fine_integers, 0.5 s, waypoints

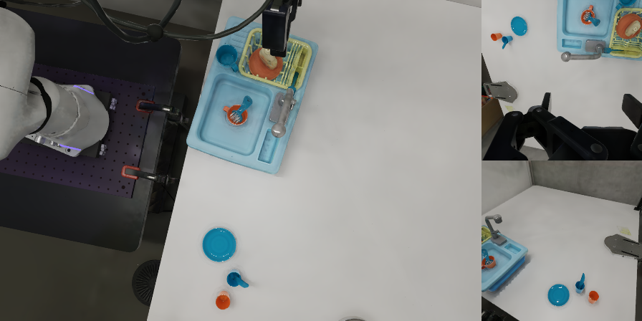R 455 153 568, 14 -27 -95, 10 96 -26, 88. Camera 434 -72 1053, -1 6 -100, 98 20 0
45498,15345,56768,1192,29599,-3972,8780

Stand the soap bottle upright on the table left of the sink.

45359,17557,50616,2865,29708,-3272,5840
